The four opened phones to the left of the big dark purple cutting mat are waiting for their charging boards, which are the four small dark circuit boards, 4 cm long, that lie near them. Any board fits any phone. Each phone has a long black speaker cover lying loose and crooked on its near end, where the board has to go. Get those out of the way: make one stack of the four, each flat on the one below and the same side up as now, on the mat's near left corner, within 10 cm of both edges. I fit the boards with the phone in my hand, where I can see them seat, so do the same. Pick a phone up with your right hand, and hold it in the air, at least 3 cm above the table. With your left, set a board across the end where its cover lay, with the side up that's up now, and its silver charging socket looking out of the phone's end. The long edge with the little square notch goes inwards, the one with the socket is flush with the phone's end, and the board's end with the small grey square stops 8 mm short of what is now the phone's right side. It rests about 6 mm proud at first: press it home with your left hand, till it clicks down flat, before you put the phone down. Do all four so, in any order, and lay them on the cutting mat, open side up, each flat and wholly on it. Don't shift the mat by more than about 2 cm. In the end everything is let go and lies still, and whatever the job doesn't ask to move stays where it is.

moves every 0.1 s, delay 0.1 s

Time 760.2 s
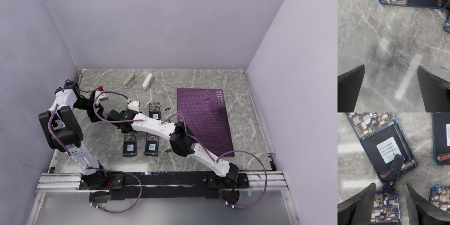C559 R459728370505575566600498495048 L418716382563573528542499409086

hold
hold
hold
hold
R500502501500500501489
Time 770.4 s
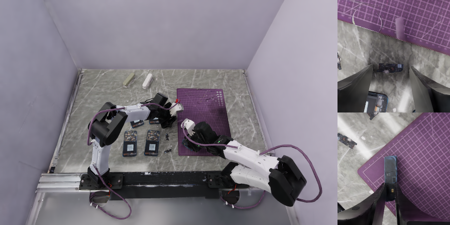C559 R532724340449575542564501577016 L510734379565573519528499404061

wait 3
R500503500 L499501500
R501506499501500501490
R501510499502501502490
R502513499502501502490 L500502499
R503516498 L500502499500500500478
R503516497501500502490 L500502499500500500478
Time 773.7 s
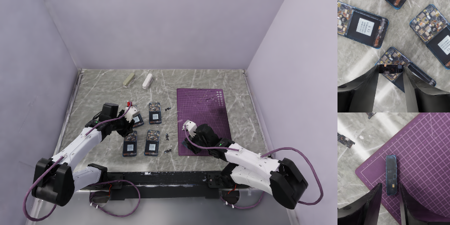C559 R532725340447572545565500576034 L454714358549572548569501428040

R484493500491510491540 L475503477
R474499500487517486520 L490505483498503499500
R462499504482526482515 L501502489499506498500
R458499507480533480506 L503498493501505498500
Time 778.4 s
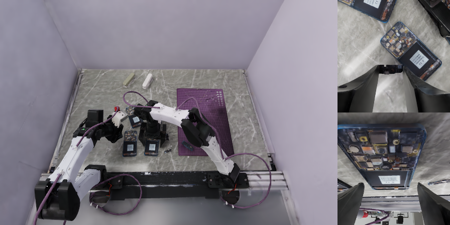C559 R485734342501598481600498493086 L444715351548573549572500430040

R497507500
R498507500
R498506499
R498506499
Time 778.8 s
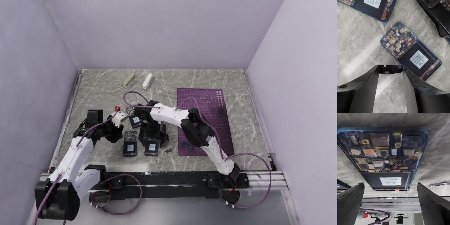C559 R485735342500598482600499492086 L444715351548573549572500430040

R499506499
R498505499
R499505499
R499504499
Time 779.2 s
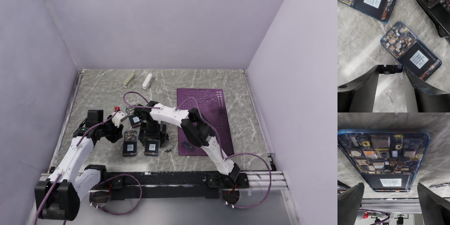C559 R484735342500598482600499492086 L444715351548573549572500430040

R499504499
R500503499
hold
hold
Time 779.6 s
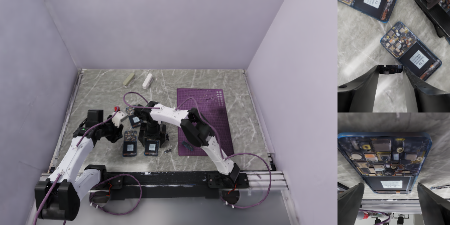C559 R484736342499598482600499492086 L444715351548573549572500430040

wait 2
R500502500
hold
R500502500
R501502500501500499486
R501502501501500499486
R501502500501500499489
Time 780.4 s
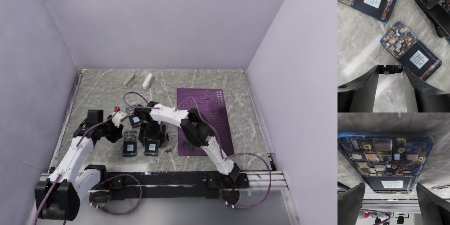C559 R484736342499598481600499492078 L444715351548573549572500430040

R501501501
R501501501
R501501501
R501501501501500500460
R501501501501500500460
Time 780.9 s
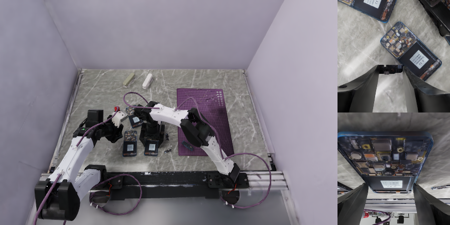C559 R484736342499598481600499492072 L444715351548573549572500430040

R501501501501500500460
R501501501501500499460
R502501501501500499460
R502501501
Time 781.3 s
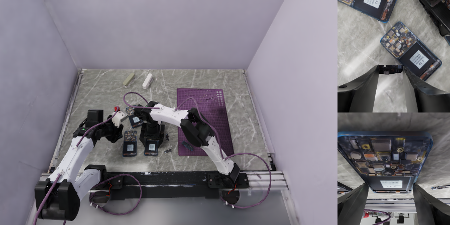C559 R484736342499598481600499492071 L444715351548573549572500430040

R501501501
R501499501
R501497501
R501484501
R501471501
R501458501
R500446502
R501451502501501502490 L502500500
R505459502500502501490 L503500499
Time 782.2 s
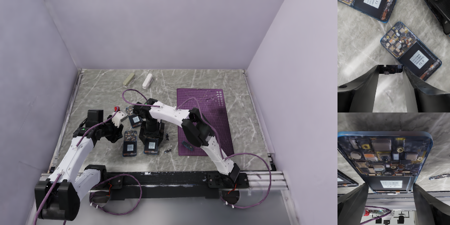C559 R484730342500598482600498492071 L444715351548573549572500431040

R521469510500511501490 L519499498
R532469520501519502490 L534498496
R549468537502532503490 L557495494501498500500
R558464551504541505490 L567494495501495500500
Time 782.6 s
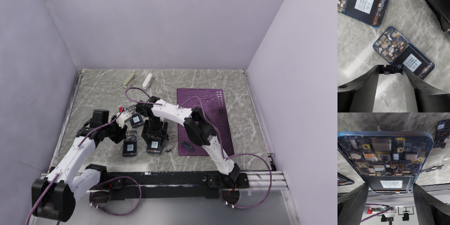C559 R490729343504598478598492483071 L452714349550574546569499427040

R557465556506543507490 L574493497501491499500
R552469554507542507490 L574491502501487499500
R535479539507532506490 L574488506503485498500
R521488526506523506490 L575486508504485497500
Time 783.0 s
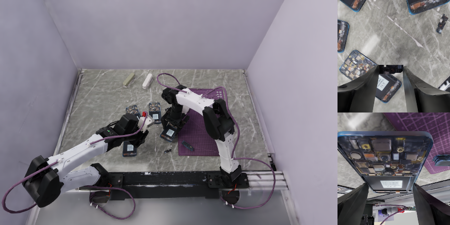C559 R512725360496598480582492443071 L477714344550576542565499424040

R505491514505512506490 L567488514504486497500
R496490507505505506490 L558490519504488497500
R493484507506502506490 L542494527504489498500
R493482505505501506490 L532497530504492498500
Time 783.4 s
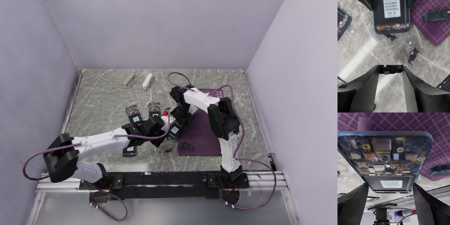C559 R516728363494598482573492432071 L499712346548575545569499428040

R495481503504501505490 L523501527503494498500
R495480502503501505490 L517504522503496499500
R495480501503500505490 L509506515503497499500
R495480501503500505490 L504507512503498499500
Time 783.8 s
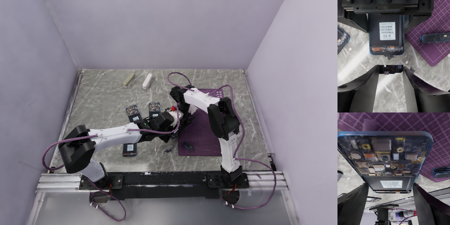C559 R516728364493598484573494431071 L507713351547575547572499430040

R496481501503500505490 L501506509503498499500
R496483501503500504490 L499506508503498499500
R498489500 L497507506502498501500
R500497499 L495507505501498501500
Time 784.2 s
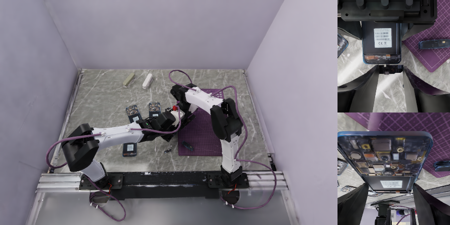C559 R515724365489599487573499431071 L509714353549573548572499430040

R501503499 L493508504501498502500
R501504499 L493508504501498502500
R501504499 L493507504501498502500
R501504499 L492508503501498502500
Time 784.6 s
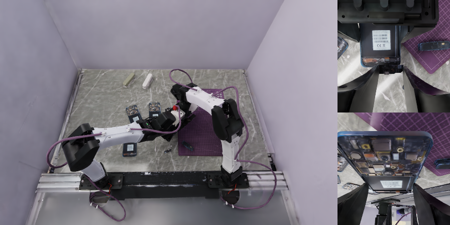C559 R514723365488599488573500431071 L510714353549572549572498430040

R501503499 L493508502500498503500
R501503499 L494506501
R501503499 L498502500
R501503499 L499500500
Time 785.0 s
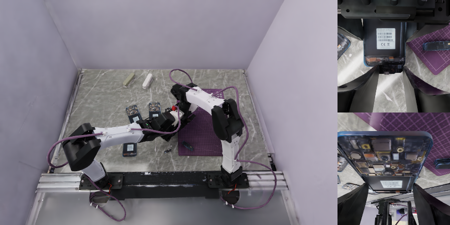C559 R514723364488599487573500431071 L508716354547573550573500432040

R501503500
R500503500
R500503500
R500503500
R500503500
R500502500
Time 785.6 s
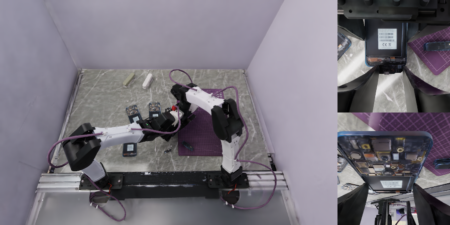C559 R515723364489598487573499431071 L508716354546573550573500432040

hold
hold
hold
hold
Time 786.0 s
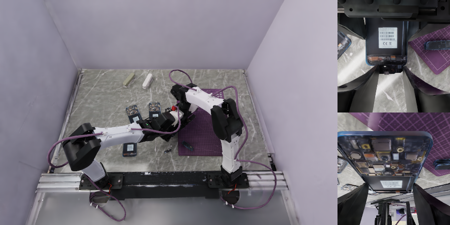C559 R515723364489598486573499431071 L508716354546574550573501432040

L501498500
L501498500
L503499503501501499500
L505500505501502499500
L507502507
L508504508500503499500
L508501507501503498500
L509497507502503497500
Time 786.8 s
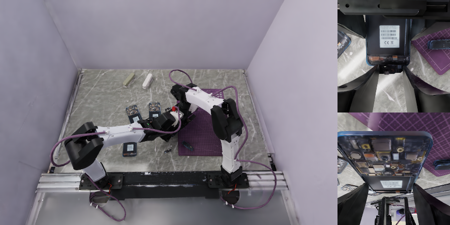C559 R515724364489599487573499431071 L507719354544575549573501432040

L508495506502502496500
L508495506502502496500
L508495506502501496500
L508495506503501497500
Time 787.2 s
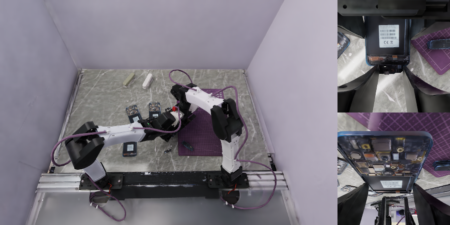C559 R515724365490599487573498431071 L507719355545575548572501431040

L507496505502501497500
L506497504502501497500
L503498502
L501498500
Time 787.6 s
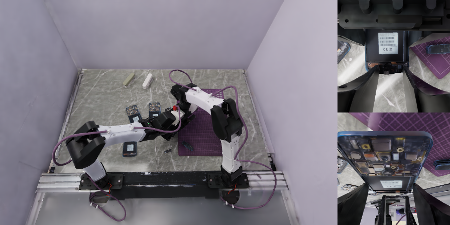C559 R515723364489598486573499431071 L509718356547573549572501431040

hold
L499500498
L498500498
L498500498
L498500498
L498500498
L498500498
L498500498
L498500498
L498500498
L498500498
L499500499
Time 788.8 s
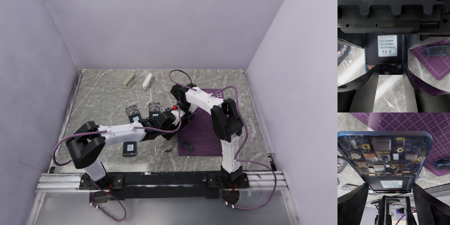C559 R514723364489598486573499431071 L509718357548573549572500430040

hold
hold
hold
hold
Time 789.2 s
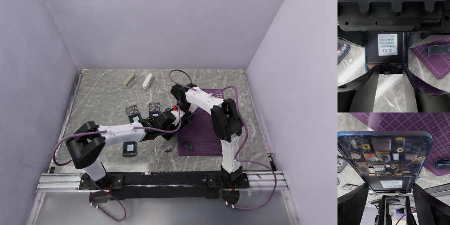C559 R514723364489598486573499431071 L509718356547573549572500430039

L500499499
L500498498501501500500
L500498498
L500499498
hold
L499502499
L499502499
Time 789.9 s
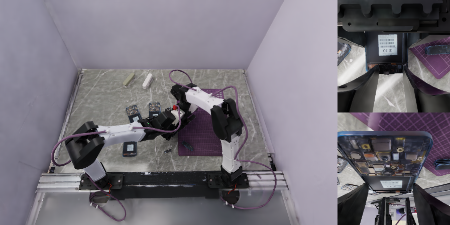C559 R514723364489598486573499431071 L509717356548572550572500430039

L499502499
L499502499
L499502499
L499502499
hold
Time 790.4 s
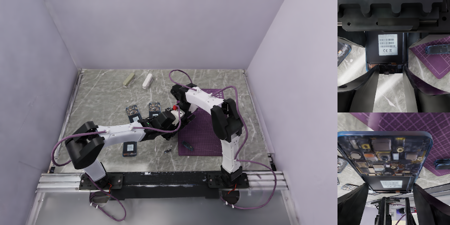C559 R514723364489598486573499431071 L509717356548573549571501430039

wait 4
L501500499
hold
L501500498
hold
L501499499
L502499499
L502499499
L502499499
L502499499
hold
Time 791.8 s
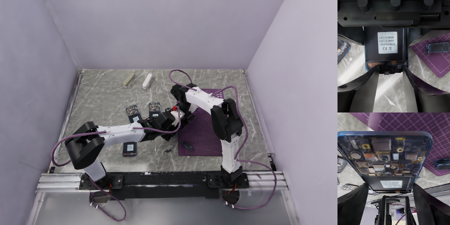C559 R514723364489598486573499431071 L509718356547573549571501430039

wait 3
L500500501
hold
L500501501
hold
L500501500499500499514
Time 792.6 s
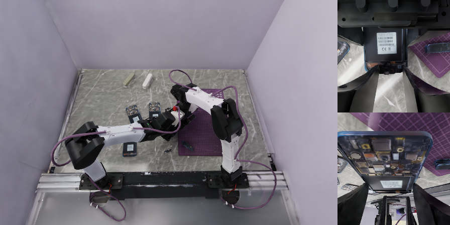C559 R514723364489598486573499431071 L509718356548573549571501429039

L500501500499500500511
L500501500499500500509
hold
hold
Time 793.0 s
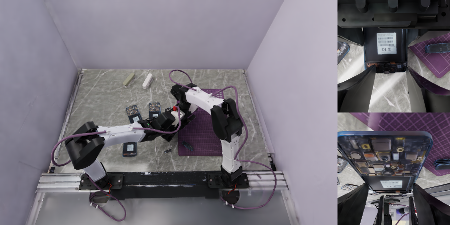C559 R514723364489598486573499431071 L509718356548573549571501429051

hold
L499497501
L499492501
L499487500
L500482500
L502482500
L503484502
L503489501
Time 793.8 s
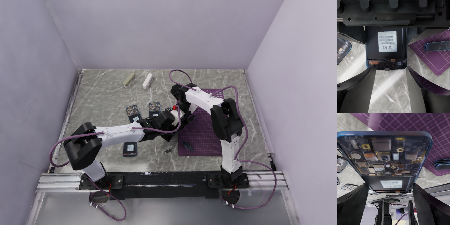C559 R514723364489598486573499431071 L508716355548573549571501429051

L501492501
L502492501
L503492502
L503493502501500499467
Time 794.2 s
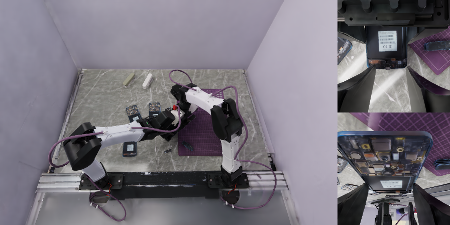C559 R514723364489598486573499431071 L508715355547573549571501429051

L502497501500500499467
L500504500500500500476
L500510500
L500513499
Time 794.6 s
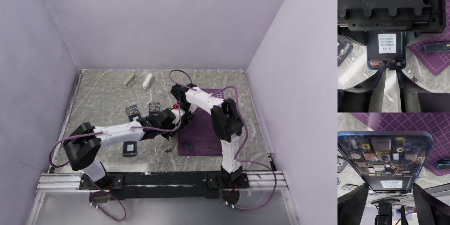C559 R514723364489598486573499431071 L509714356548573549571501429018

L500517500
L499519500
L498523499
L497523498
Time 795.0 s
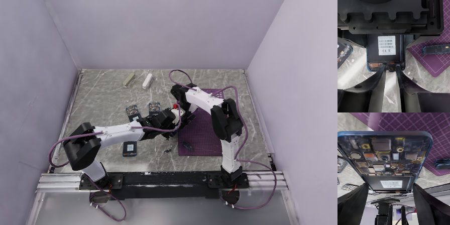C559 R514723364489598486573499431071 L510714356549572550571500429018

L497523498
L497522498
L497521498
L496521498498500502500
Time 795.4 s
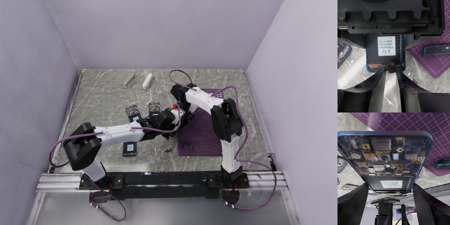C559 R514723364489598486573499431071 L510714356550571550571500429018

L496521498498500503500
L496522498498500503500
L497519497498500503500
L498513499
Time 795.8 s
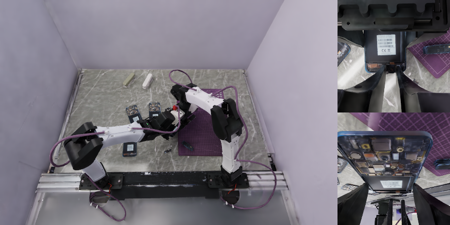C559 R514723364489598486573499431071 L509717356549572549571500429018

L499504500
hold
hold
hold
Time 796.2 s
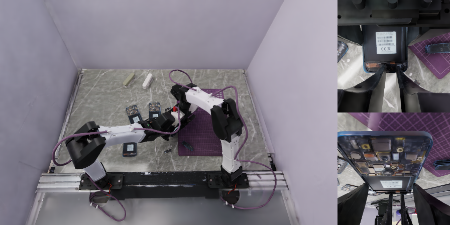C559 R515724364489599487573499431071 L509719356548572549571500429018

L499502500
L499503500
L500504500
L500504500
L500503500
hold
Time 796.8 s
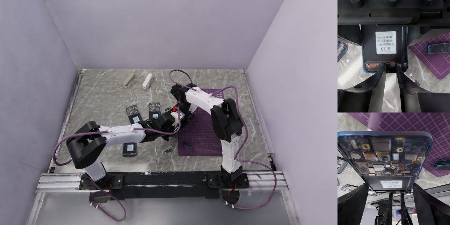C559 R515724364489599487573499431071 L509720356548572549571500429018

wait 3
L498494499
L497487498
L495484495
L493481493
R504500499500499500490 L482481483
R508500498500497500490 L473480476501499500500
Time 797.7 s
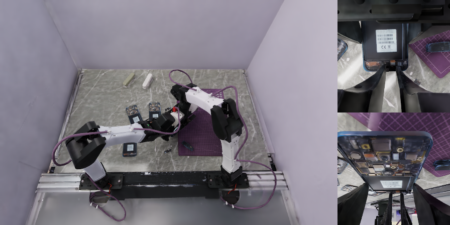C559 R515724364489599487573499431071 L508720355548573548571501430018

R528500493500490500490 L472482487501489499540
R547499490500484501490 L475486502501480499540
R570496488501476501490 L488492539501464499533
R582493488503470502490 L494498565501452500505
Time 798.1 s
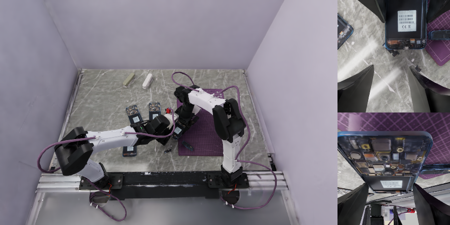C559 R523725361491598482577495436071 L502717351544573552577500436057

R588494486503465502490 L503499586501443500500
R591497482503462501490 L503497597503438500500
R593499480502460500490 L499494596504436500500
R595500478502458499490 L495493592503436501500
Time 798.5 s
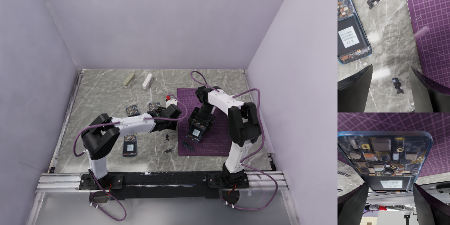C559 R548724357491598482589500455071 L506721375514575565598500480060

R587502480502460498490 L489498575502443502500
R580505482501462498490 L482504558501450504500
R557512488500470497490 L474512528499465507500
R538520493500477497490 L474514509498478508500
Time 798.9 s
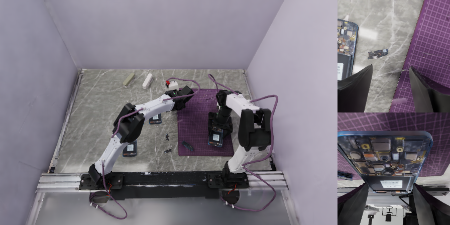C559 R572724351494598481598502482071 L512724402483573566595495531060

R521523499501484497490 L474511496498488508500
R512524502502489498490 L480503497500493506500
R509519505501493498490 L485497500502495505500
R508516504501495498490 L485497501502496505500
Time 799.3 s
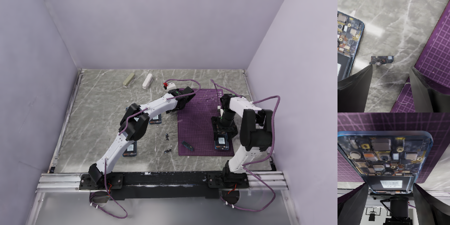C559 R577729349497598481600503495071 L509730402473575561591498542060

R507512503499496497490 L487494502502497505500
R507509501499496497490 L487494502502497505500
R507508501498497497490 L488493502502498504500
R507507500498497497490 L488493502502498504500
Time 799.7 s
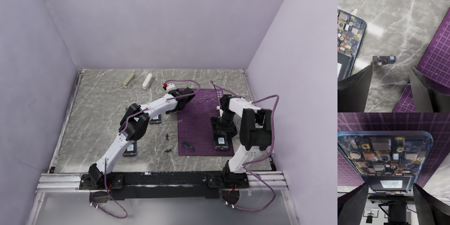C559 R577731349497598483600503497071 L508731401472575560590499543060

R506507500498497497490 L489494502501498504500
R506506500499498498490 L491492503502498503500
R504503500 L494491502
R503501500 L497492502
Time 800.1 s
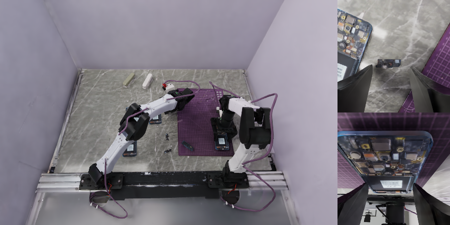C559 R579732350499598481600501499071 L506731402468573561590502544060

L500493500
L502493500
L503493501
L503493501
